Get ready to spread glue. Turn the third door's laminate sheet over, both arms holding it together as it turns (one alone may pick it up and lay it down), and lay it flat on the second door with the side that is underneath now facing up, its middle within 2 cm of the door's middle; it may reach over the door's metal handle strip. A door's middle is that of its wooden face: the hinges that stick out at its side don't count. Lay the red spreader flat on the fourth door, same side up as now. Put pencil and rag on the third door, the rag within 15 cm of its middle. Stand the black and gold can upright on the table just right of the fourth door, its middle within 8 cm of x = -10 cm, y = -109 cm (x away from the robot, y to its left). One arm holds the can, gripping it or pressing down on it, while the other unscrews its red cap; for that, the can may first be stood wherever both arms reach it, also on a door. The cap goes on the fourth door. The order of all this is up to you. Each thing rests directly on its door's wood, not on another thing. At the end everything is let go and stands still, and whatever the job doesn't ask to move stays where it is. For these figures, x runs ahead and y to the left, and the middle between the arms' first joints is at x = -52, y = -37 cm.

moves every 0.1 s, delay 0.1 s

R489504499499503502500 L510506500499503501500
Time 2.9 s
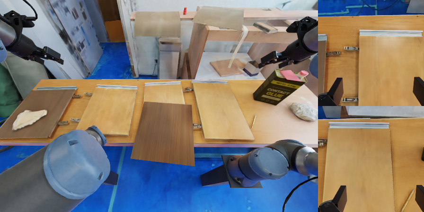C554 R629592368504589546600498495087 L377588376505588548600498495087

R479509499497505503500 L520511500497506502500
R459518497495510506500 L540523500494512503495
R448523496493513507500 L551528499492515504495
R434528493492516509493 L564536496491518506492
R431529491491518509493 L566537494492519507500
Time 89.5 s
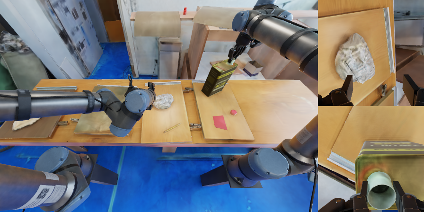C554 R623623426496600499412497453035 L490636366513570570512429569065

R507479497
R514477493
R526482485
R534487481
R544494475501500499490
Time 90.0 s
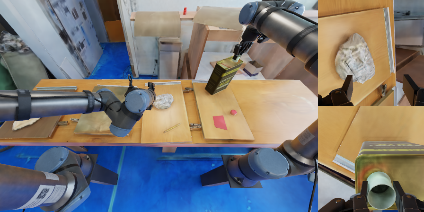C554 R630615422496600500412497453035 L490636366513570570512429569065

R548496472
R554498468
R557497467
R560498466500500499490
R560498466
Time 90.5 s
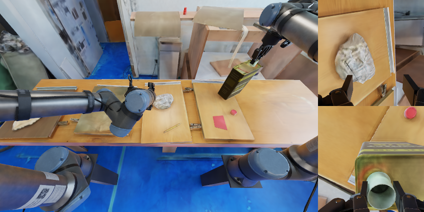C554 R651615409497600500412498453035 L490636366513570570512429569065

R560498466
R560498465501500499490
R558499466
R556500467
R549507472
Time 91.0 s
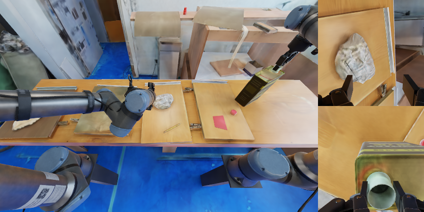C554 R679615391499600499412499453035 L490636366513570570512429569065

R543514475501500499490
R531522482
R525524486
R515522492
R512521494
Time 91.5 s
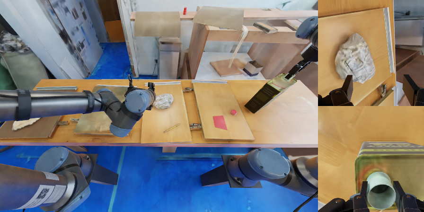C554 R693624382500600500412500453035 L490636366513570570512429569065

R510514500
R512508504
R511504507
R510502507
R507502505
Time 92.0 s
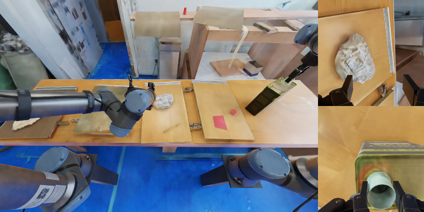C554 R697628383500600500412500453035 L490636366513570570512429569065

R506502503
R503501501
R502501501
hold
hold
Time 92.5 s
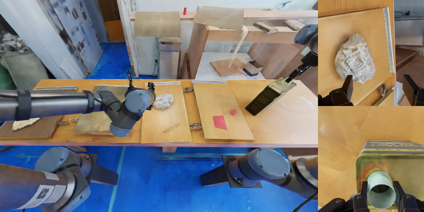C554 R699629384500600500412500453035 L490636366513570570512429569065

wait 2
R501502500
R501504500
R501503500499500500531
R500503499499500500531
R500493498499500500532
R499482499500500500527
R498462496500500500518
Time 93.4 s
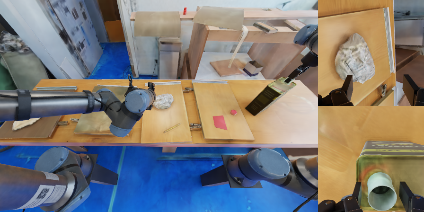C554 R699628384500600500412500453058 L490636366513570570512429569065

R497451492500500500506
R493447480
R490452471
R489462467
R490468471
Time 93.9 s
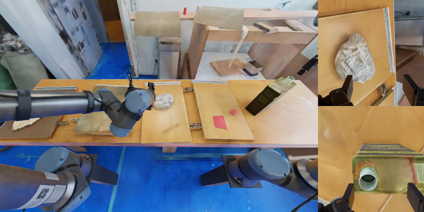C554 R696608377500600500412500453070 L490636366513570570512429569065

R493479479
R495484484
R498492492
R499496496
hold
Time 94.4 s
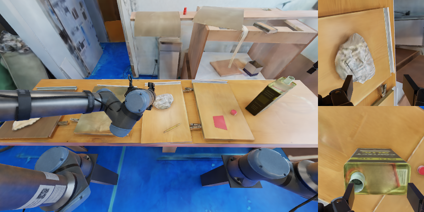C554 R693601369500600500412500453070 L490636366513570570512429569065

hold
hold
hold
hold
hold
